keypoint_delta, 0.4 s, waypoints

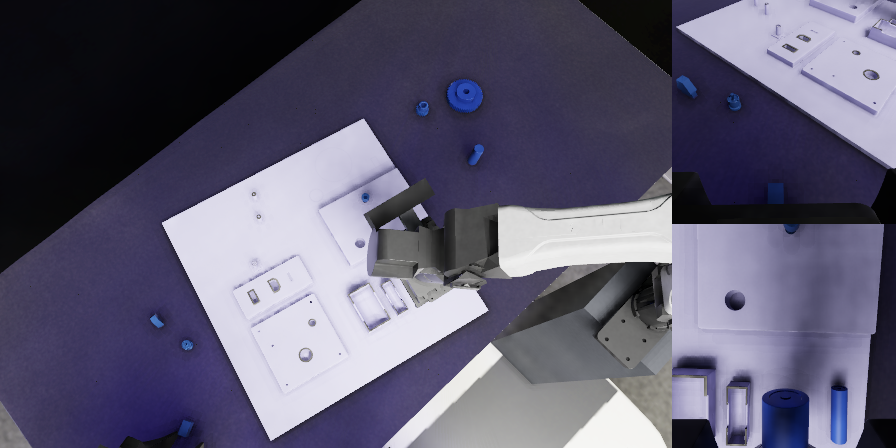R 132 825 158, -13 97 22, 85 0 53, 29. L -215 855 -64, 33 53 78, 94 -8 -34, 39. Camera 880, 0 95 30, 100 0 0

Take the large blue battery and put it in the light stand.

R533468526468485471417497441 L530435536525472505482499508
